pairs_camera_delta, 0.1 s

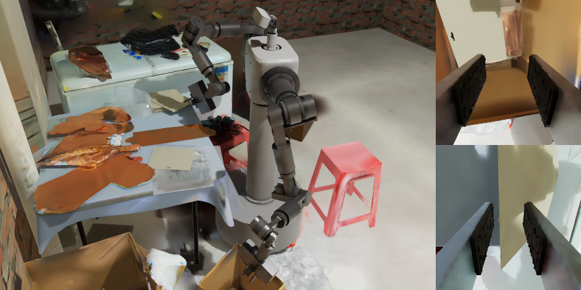R -168 -228 2110, -64 17 75, -44 -88 -17, 25. L 128 546 1599, -22 67 71, -67 -63 39, 36. Camera 1056, 0 -83 -56

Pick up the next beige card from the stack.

R: position x=+2 y=+3 z=+3 rotation rx=+0.5 ry=+0.0 rz=+0.6 grip=+1 | L: grip=+1
